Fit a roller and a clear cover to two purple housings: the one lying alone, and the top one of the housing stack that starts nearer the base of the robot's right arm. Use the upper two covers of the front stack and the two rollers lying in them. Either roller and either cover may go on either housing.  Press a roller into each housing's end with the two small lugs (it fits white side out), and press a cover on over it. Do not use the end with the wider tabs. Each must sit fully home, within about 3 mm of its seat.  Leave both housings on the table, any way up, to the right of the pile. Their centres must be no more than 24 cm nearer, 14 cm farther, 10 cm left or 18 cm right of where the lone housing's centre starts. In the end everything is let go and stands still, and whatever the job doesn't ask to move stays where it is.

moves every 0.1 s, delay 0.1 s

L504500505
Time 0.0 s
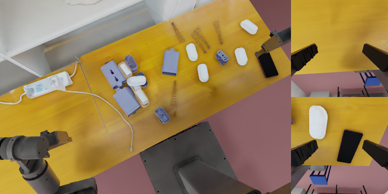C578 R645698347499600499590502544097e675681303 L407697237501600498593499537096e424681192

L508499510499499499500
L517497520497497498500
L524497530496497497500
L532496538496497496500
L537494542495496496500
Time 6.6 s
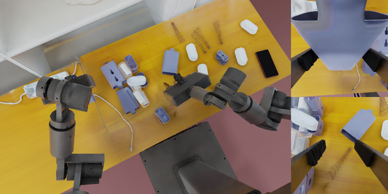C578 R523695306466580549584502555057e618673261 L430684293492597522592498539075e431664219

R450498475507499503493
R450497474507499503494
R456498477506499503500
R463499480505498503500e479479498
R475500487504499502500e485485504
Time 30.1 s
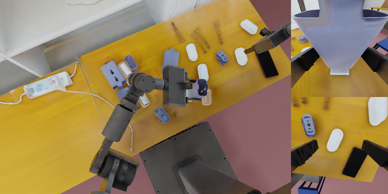C578 R629695351488598517582500557094e690674312 L557693296590544498498499400075e461664222

L496515501
L499511500
L500507500
L500505500
L500504500
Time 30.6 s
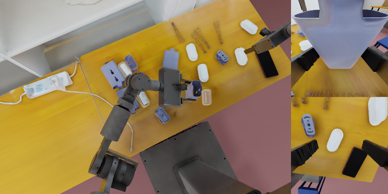C578 R629695351488598517582500557094e690674312 L556699296590544498499499400075e460664222

L500499500
L501494499
L500499500
L500504500e497497503
L500505500e497497503
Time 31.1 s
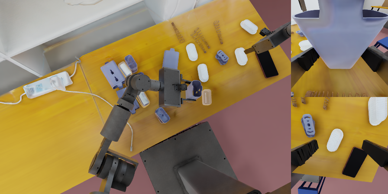C578 R629695351488598517582500557094e690674312 L556699296590544498499499400075e460664222

L499506500
L500503500
hold
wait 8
L500497500
L501493500
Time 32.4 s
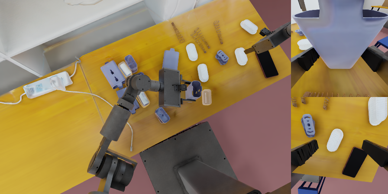C578 R629695351488598517582500557094e690674312 L556700296590544498498499400075e460664222

L503489500
L504486500
L512483499
L520480498
L516485499
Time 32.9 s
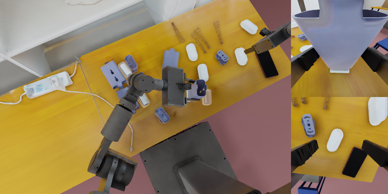C578 R629695351488598517582500557094e690674312 L562692295590544498499499400075e461663223

L510491499
L505495500
hold
hold
hold
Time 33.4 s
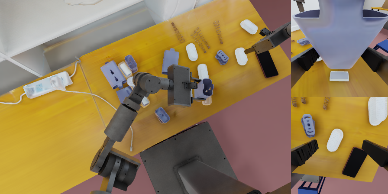C578 R629695351488598517582500557094e690674312 L564689295590544498498499400075e462662224

L495503500
L489507501
L482513502
L478517502
L487517501
L497515500
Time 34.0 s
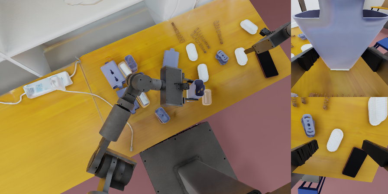C578 R629695351488598517582500557094e690674312 L556696296590544498498499400075e459664223

L500511500
L500507500
L500505500
L500504500
L500499500
